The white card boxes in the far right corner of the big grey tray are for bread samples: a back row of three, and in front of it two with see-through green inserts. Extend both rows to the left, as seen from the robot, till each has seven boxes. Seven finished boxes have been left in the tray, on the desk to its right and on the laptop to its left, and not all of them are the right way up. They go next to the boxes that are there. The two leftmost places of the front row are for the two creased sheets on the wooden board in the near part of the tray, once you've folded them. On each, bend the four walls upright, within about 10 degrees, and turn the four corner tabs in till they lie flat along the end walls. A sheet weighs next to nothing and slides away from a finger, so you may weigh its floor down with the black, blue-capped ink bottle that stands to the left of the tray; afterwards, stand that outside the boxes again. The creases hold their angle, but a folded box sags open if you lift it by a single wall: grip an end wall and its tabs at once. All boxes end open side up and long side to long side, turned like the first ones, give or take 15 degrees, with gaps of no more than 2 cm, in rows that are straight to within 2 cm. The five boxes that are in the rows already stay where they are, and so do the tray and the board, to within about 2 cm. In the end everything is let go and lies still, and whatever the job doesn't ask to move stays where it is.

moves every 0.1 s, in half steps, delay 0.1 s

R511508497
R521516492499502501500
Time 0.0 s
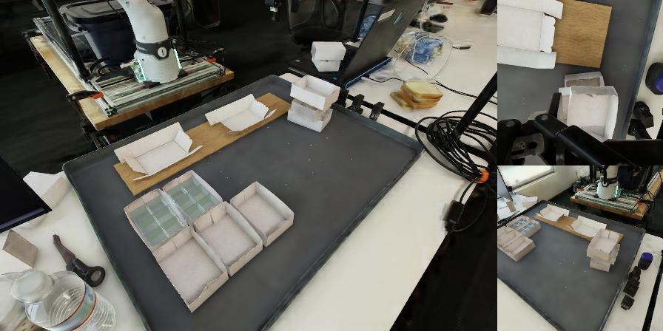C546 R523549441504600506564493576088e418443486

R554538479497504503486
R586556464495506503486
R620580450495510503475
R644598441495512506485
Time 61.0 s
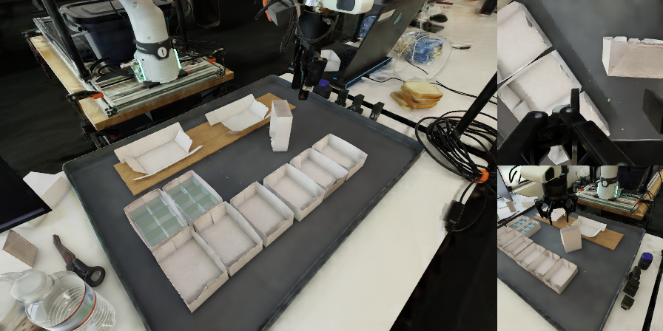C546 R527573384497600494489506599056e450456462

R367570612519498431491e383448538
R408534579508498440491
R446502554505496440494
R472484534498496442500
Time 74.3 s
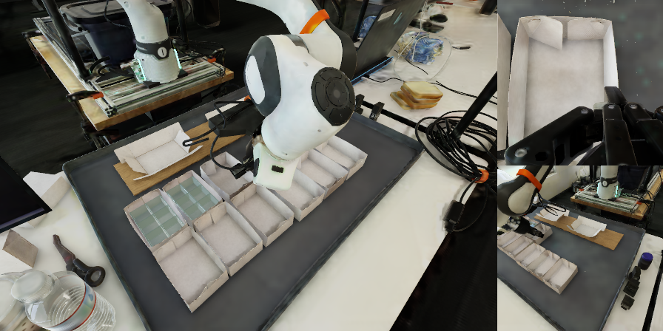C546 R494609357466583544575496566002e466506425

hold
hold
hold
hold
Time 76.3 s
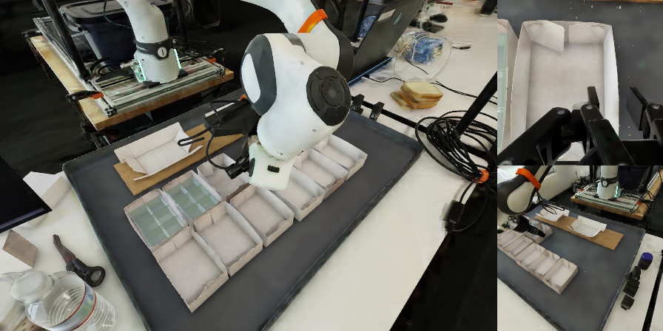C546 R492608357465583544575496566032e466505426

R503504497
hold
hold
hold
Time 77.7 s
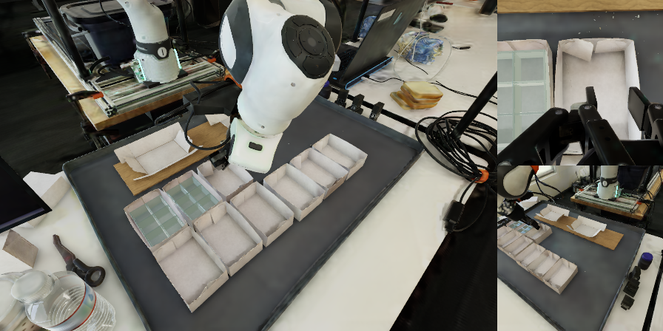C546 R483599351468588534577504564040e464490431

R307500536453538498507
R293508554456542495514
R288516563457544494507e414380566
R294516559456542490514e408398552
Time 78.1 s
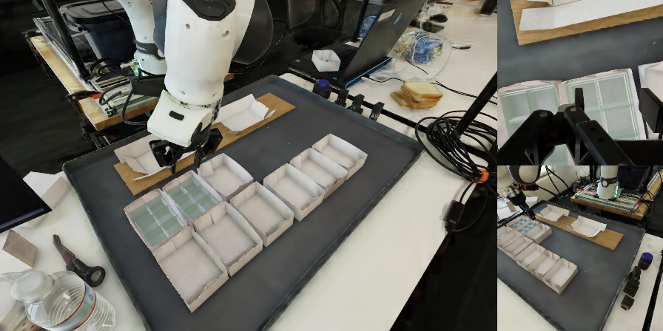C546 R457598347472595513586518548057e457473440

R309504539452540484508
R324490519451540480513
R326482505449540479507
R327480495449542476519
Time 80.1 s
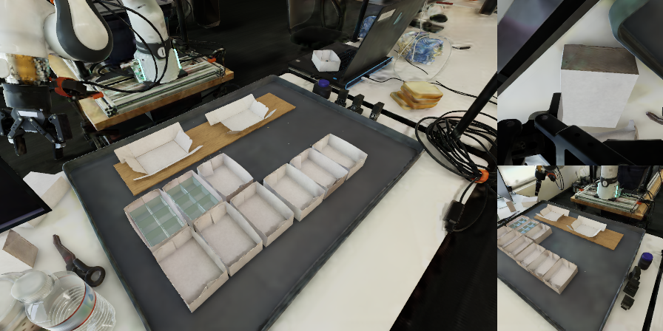C546 R377599353493589454599503490088e391458444

R488508481498510493500
R482508484498510493500
R481508483498508496500
R484508485498506496500
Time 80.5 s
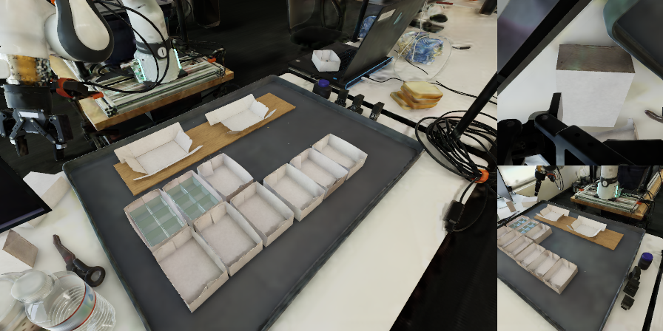C546 R377599352493588454599501487088e390458443

R488508489
R494506495
hold
hold
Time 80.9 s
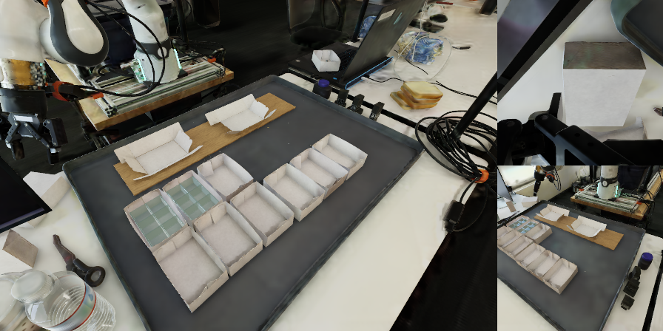C546 R375600350493588453599499485088e388460442

R503496503
R503496503
R503496503
R501496501
R500496503
R500496503
R500496503
R500496503
R500496503
R500498503
R500498503
R500498503
R500498503
R502498504
R502500504
R502500504
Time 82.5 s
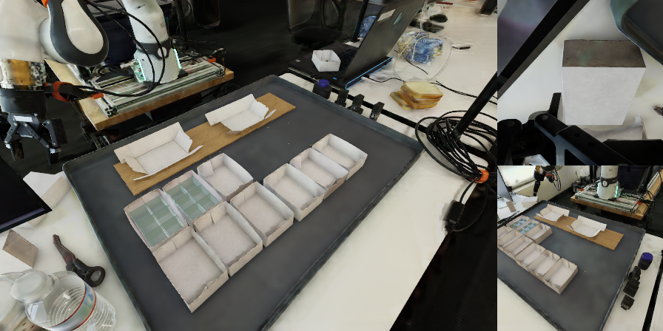C546 R375600350493588453599500485088e388460442

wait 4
R498508496
R498516493
R495528488
R492540482
R489546479500502500500
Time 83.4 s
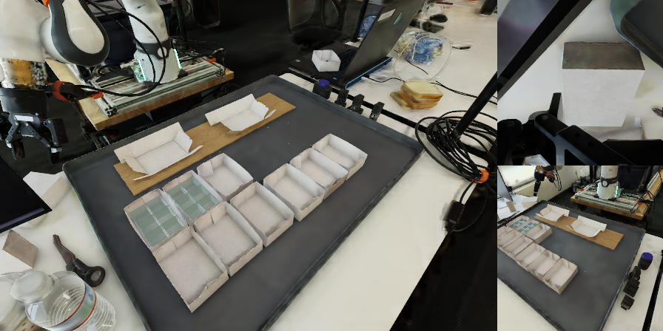C546 R375600351493588454599500486088e388460442

R487548475
R489542474
R489534477
R490526478
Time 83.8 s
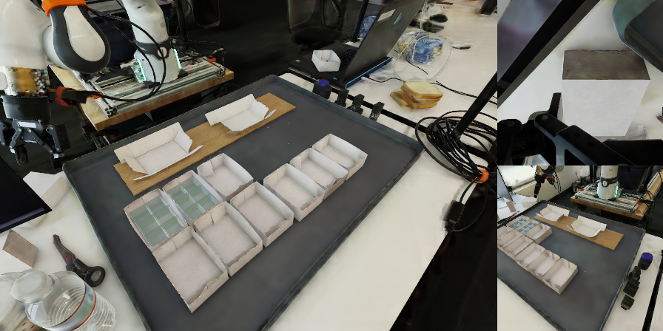C546 R375604350494589454599499485088e387462439

R490520481
R491518484
R491518484
R491518486
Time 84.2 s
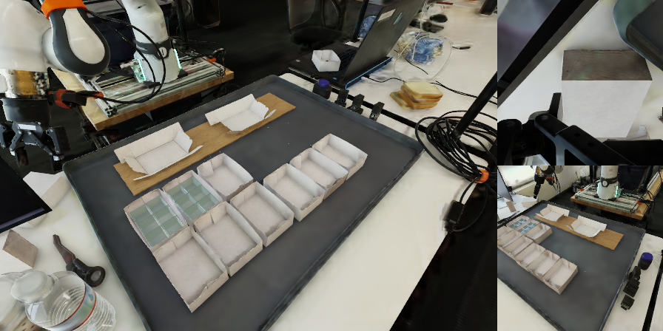C546 R375605349494588454599499484088e386463438

R492518488
R494514492
R497508495
hold
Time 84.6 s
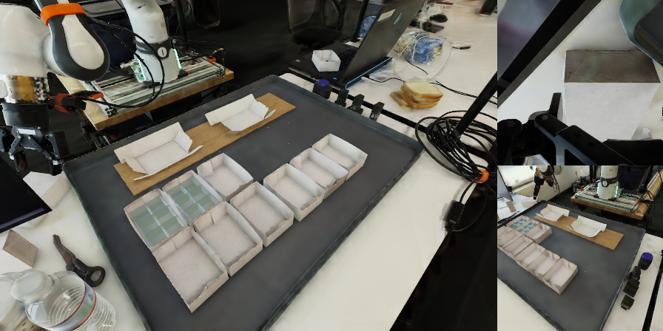C546 R374607348493588453599500485088e385465436

hold
R501494501
R500494503
R500496503
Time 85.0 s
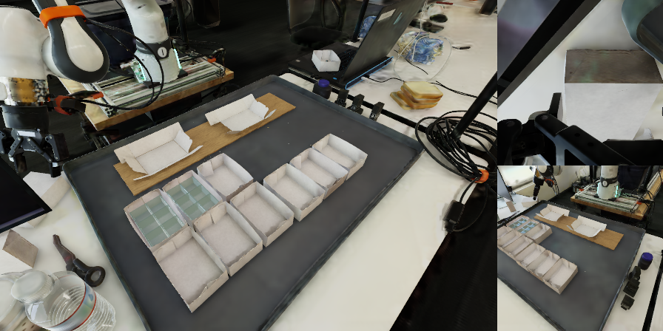C546 R374607347493588453599500485088e385466435

R500496503
R500496503
R500496503
R500496503
R500496503
R500496503
R500496503
R502496504
R502498504
R503500505
R503500505
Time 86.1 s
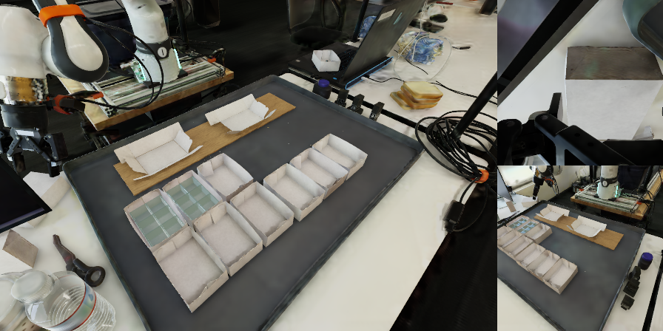C546 R373607347493588453599500485088e385466436

R503500505
hold
hold
hold
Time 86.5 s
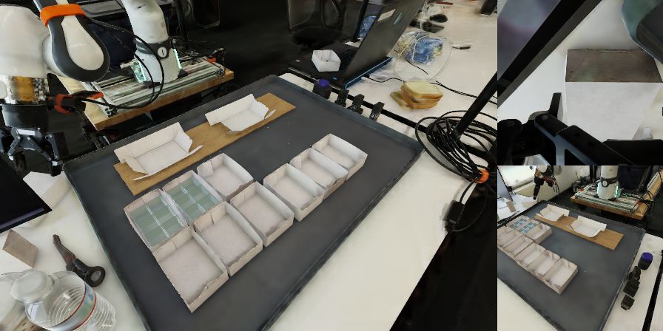C546 R374607348493588453599500485088e385465436

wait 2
R501506496
R503510494
R502520489
R502530483
R497536479
R496542475
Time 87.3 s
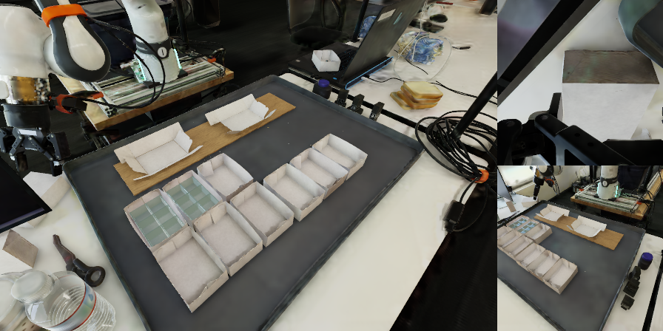C546 R375607348493588454599500485088e385466436

R491542474
R490540472
R490534475
R493534478
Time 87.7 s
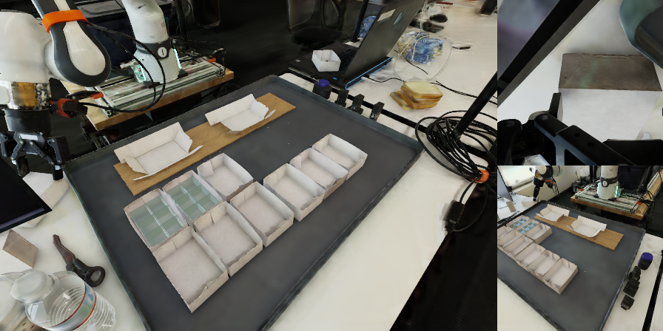C546 R374609346493588454599500485088e385467434

R495534482500500500460
R495534485500500500460
R498536487501500499460
R501542493503500497460e489530474
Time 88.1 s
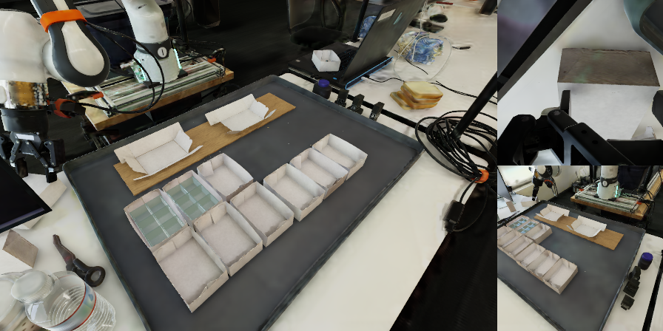C546 R374608345492588452599501485069e386467434

R496546496504500498460
R489552503505502497460
R485554508505502497460
R479556511505502497468
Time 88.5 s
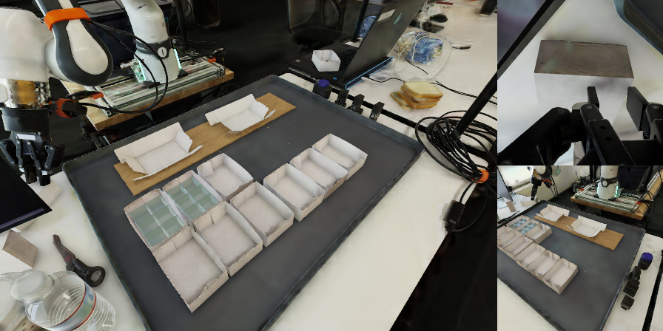C546 R377606342492587451599501486027e387467433

R475556513505502497479
R474558514507502498489
R477556514505502497500
R478556513505502497500
